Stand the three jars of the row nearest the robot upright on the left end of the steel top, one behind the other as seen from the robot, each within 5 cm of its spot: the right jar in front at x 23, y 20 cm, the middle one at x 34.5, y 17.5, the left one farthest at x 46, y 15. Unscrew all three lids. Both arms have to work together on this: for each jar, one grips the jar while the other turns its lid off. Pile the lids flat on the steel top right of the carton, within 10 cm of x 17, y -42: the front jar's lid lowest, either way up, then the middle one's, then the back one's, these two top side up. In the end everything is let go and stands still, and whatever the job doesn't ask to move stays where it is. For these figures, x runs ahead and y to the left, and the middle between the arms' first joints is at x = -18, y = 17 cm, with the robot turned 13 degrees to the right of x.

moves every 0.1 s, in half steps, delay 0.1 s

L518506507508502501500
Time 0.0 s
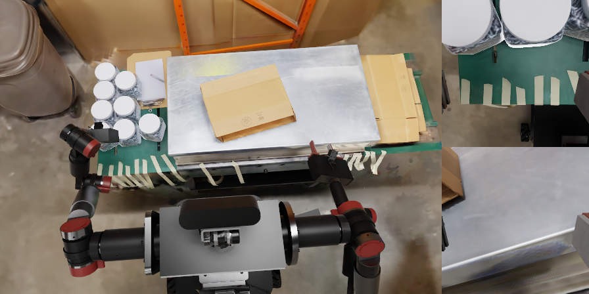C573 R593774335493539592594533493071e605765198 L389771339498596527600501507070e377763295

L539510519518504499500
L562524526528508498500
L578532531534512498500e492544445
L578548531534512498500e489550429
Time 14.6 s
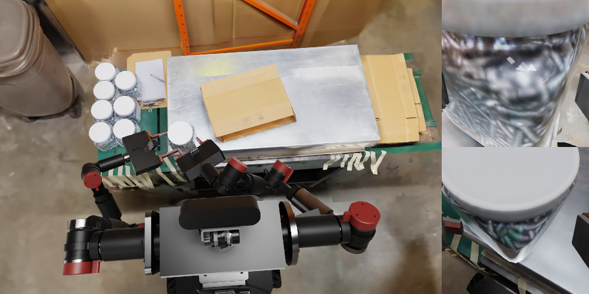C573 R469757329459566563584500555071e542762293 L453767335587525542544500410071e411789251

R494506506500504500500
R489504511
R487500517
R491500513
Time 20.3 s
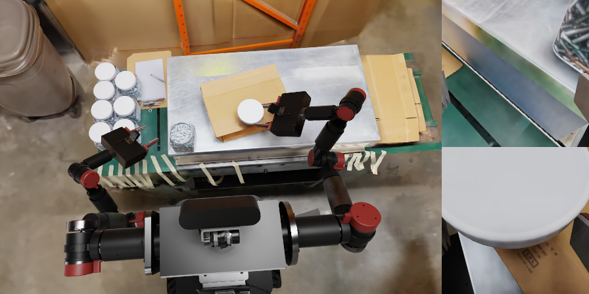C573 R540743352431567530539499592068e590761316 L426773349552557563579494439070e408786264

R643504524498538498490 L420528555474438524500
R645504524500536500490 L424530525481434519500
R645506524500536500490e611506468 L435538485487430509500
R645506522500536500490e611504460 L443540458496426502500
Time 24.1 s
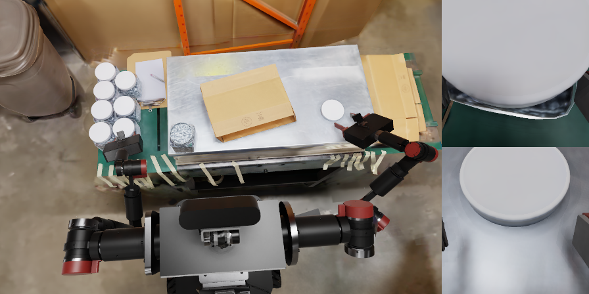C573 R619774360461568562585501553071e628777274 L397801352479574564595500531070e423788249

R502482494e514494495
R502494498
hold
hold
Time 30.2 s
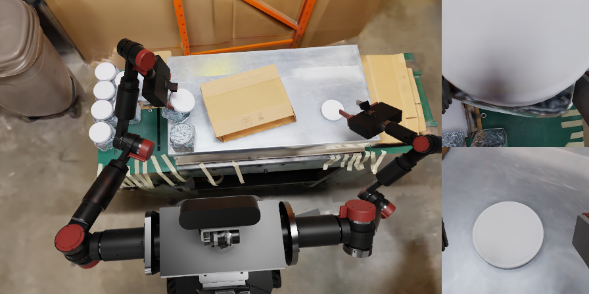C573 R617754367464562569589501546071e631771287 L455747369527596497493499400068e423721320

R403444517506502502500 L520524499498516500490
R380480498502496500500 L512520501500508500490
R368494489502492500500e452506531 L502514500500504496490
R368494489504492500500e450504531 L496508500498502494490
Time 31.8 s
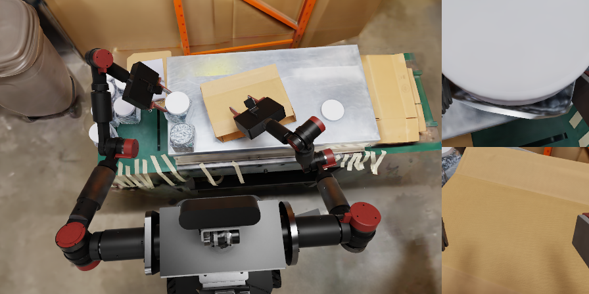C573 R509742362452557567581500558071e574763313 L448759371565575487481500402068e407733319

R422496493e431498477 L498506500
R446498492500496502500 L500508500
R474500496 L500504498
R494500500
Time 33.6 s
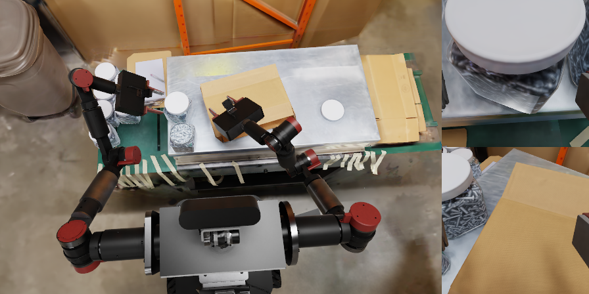C573 R495741361452556567581500558071e561762308 L442759369580559507508501400072e408750311

R434514491500516498500 L495524486503478450500
R417520488498522498500 L498532494506496446500
R407522486498524498500e413482448 L510530501505500462500e492538467
R407520487498524498500e412474444 L522524504504498478500e502526476
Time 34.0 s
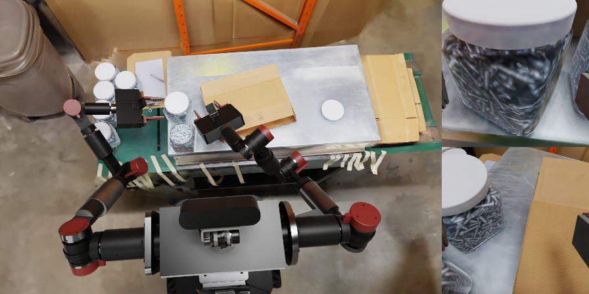C573 R482745360461557572588500547071e550760303 L442763367594531516517500401072e411762302

R407522484498522498500 L528520504501500490500
R409522486498522498500 L532518504
R440530492500514498500 L518508503
R470540496 L504502500
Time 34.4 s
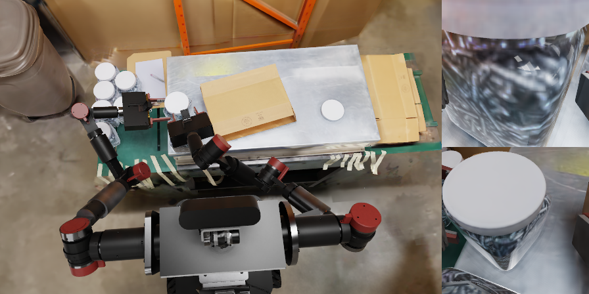C573 R462750357474558577595500531071e535754294 L448767368596524517517500401072e413765299

R487534507
R493524514
R497512510
hold
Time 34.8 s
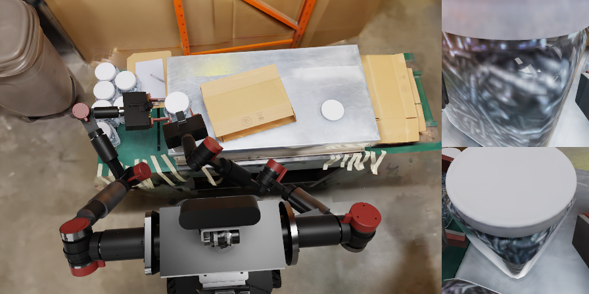C573 R461756360475558578595500530071e535754293 L448767368596524517517500401072e413765299

hold
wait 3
R498506502500502500500
R494514504
R496510506
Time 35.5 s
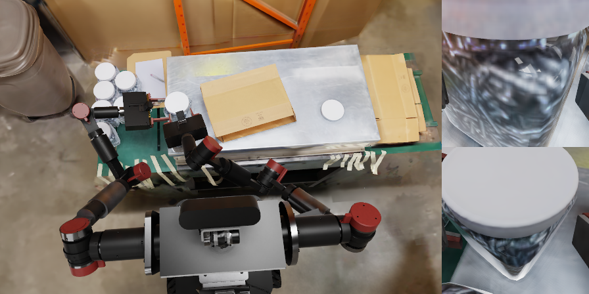C573 R460758360476558578596500530071e535754292 L448767368596524517517500401072e413765299

R497502508
R497500510
R497500510
R498500506
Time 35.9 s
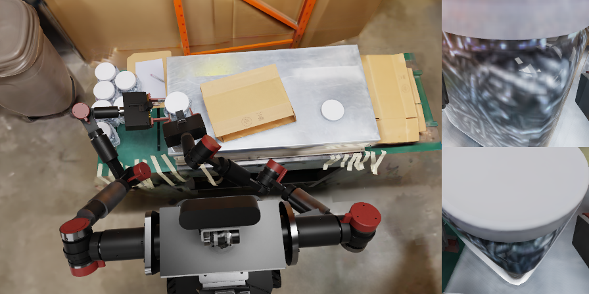C573 R460759362476559577596499529071e535754292 L448767368596524517517500401072e413765299

R498500504
R500500502500502500479 L500500500500500500483
R500500500500502500479 L500500500500500500483
R500500500500500500481 L502500500500500500490
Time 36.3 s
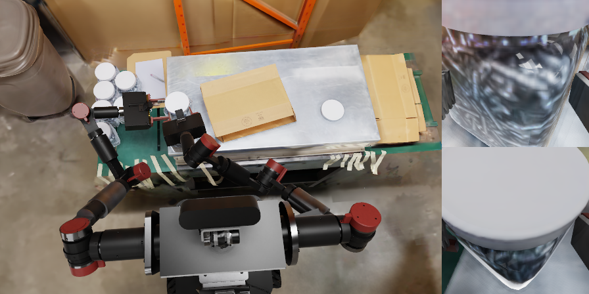C573 R460759362477559578596499528069e534754293 L448767368596524517517500402060e413765299

R500500500500500500481 L500500502502500500495
R500500500500500500481 L500500500500500500495
hold
R500500500500494500490 L500500500500500500506
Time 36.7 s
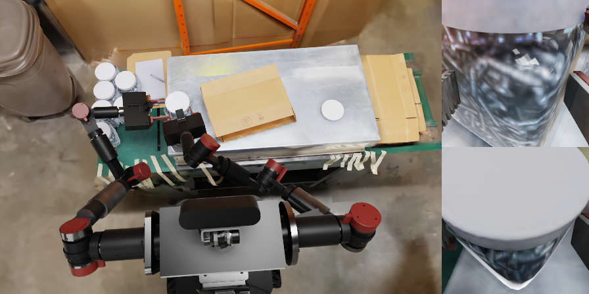C573 R460759363477559578596499528069e535754293 L448767368595525517517500402058e413765299

R502500500500490500490
R506500500500480500490
R508500501500472500490
R510500505500466500490
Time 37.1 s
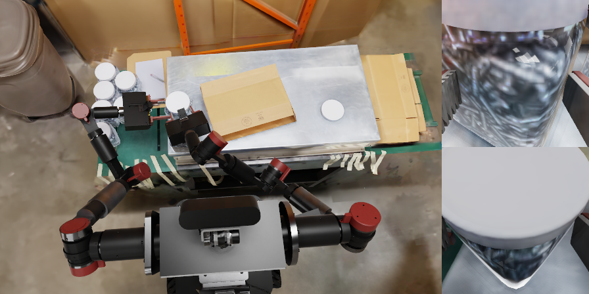C573 R461759363467559574591500541068e540758296 L448767368595525517517500402057e413765299

R512500507500462500490
R513500509500460500490
R511500509502458500490
R511500509502458500490
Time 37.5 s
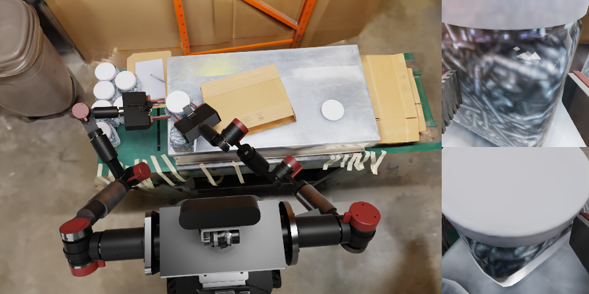C573 R463759365447559561575500566067e551762301 L447767368595525517518500402056e413765299

R511498511500458500490e537508519
R509500511500458500490e529502518
R507500511500460500490
R507500511500460500490
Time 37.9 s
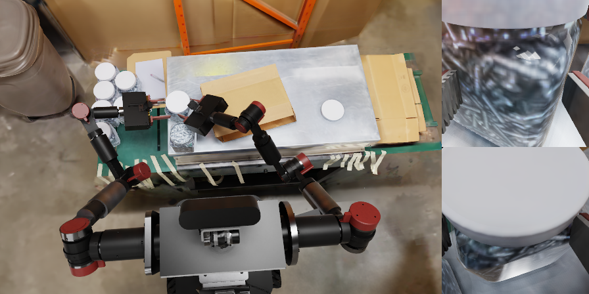C573 R465759366432559544555500584067e558763305 L447767368595525517518500402056e413765299

R507498509500460500490
R505496508502460500490
R503498508502458500490
R504498506500458500490e494460528
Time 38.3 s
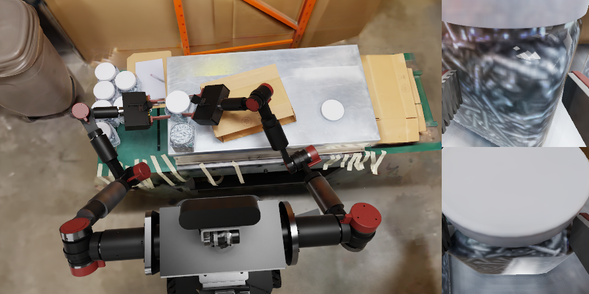C573 R466759369423559522527500596067e563758313 L447767368595525517518500402056e413765299

R502498506500458500490e486452527
R500498506500466500490
R500496504500470500490
R500498502500476500490
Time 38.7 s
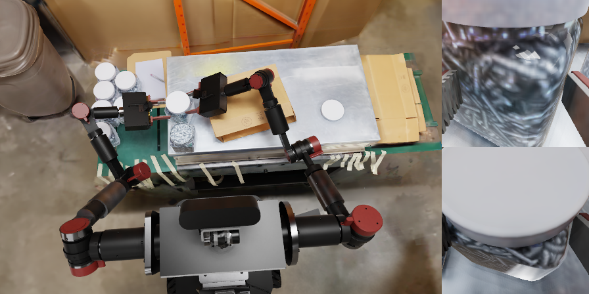C573 R466759370420560500500500600067e561749319 L447767368595525517517500401056e413765299

R498496502502484502490
R498494500500492502490 L502500500500500500514
R498492500
R498490500 L500500500500500500493
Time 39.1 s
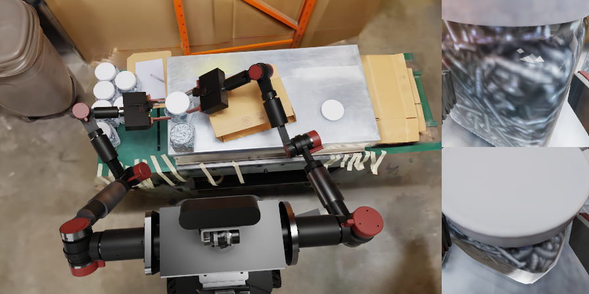C573 R466758371420559492490500599067e559742321 L448767368595525517517500401066e413765299

R500488500 L498500502500500500486
R500492498 L500500500500500500492
hold
hold
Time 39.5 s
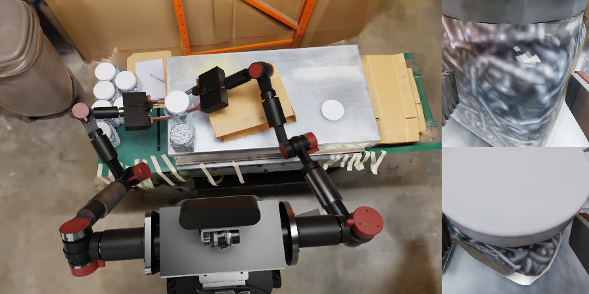C573 R466757371420559492490500599067e556742320 L448767368595525516517500401060e413765299

hold
L500500502500500500506
R502480496500510500490
R504462494500520500490
R524446494502526498490 L500500500500500500514
R543436491502528498490 L500500500500500500512
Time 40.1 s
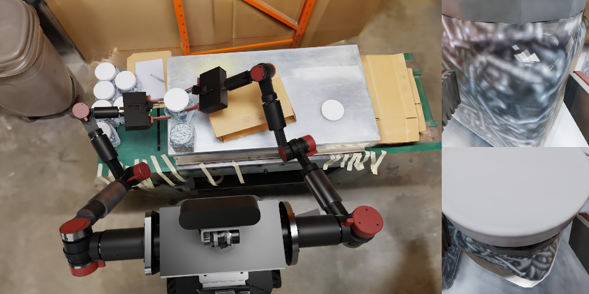C573 R468749369419559502502500600067e557746318 L448767368596525516517500401064e413765299

R583454494502528500490 L500500500500500500506
R618478498500530500490e529550482
R636498499500530500490e537552481 L480498497
R642504500500528500490 L462496493
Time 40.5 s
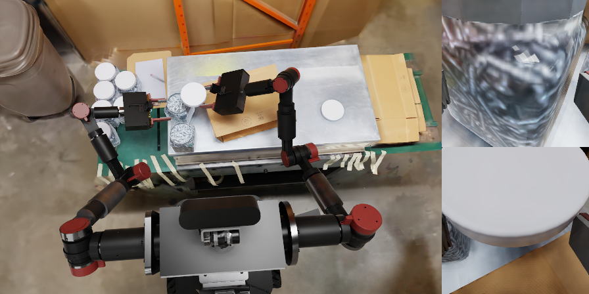C573 R486742368421559517521499598067e561753315 L447767368596525516517500401070e412765299

R644508500500526498490 L437500486498494504500
R646508502500526498490 L419504480497490510500
R646506500498528500490 L402518473495484520500
R646506500500528500490 L390526468490478525500
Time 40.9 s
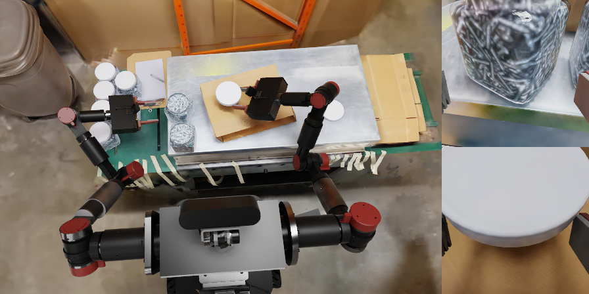C573 R521742368427559535543500590067e575762313 L430768364592532522524500403070e405767297

R646506500500528500490 L386530464490474527500
R644506500498528500490 L390530464490474529500
R646506498500528498490 L386532464490468527500
R646506498500528498490 L386532464490464523500e455526459
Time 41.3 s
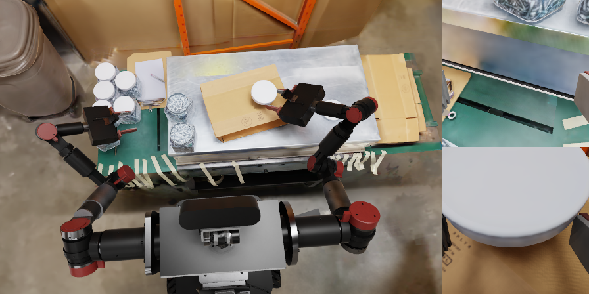C573 R552743368435559549560500580067e590765312 L406774356577552538544500410070e397771292

R644506500500528500490 L390534464489454515500e469532450
R646506498500528500490 L386536464489444511500
R642508498500526500490e590506472 L388536464491442509500
R642510498500526500490e591506464 L386538464491440507500
